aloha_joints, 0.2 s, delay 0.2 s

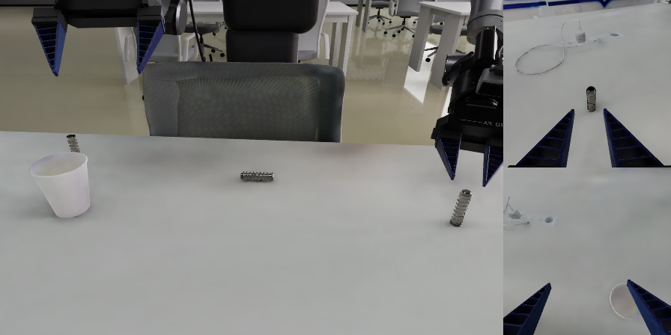R joints -10 -8 -6 -137 -15 88 -92, 434 -219 226, 78 13 -61, 16 -99 0, 103. L joints -3 59 -41 -82 45 -25 84, 411 311 60, 87 -38 -32, -40 -92 0, 41. Camera 884 7 334, -87 -5 -49, -5 100 0
[-0.045, 1.026, -0.712, -1.431, 0.787, -0.443, 1.468, 0.39, -0.176, -0.147, -0.105, -2.399, -0.262, 1.529, -1.610, 1.00]

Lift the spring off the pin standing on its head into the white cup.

[-0.085, 1.015, -0.762, -1.358, 0.760, -0.487, 1.433, 0.39, -0.176, -0.147, -0.105, -2.399, -0.262, 1.529, -1.610, 1.00]
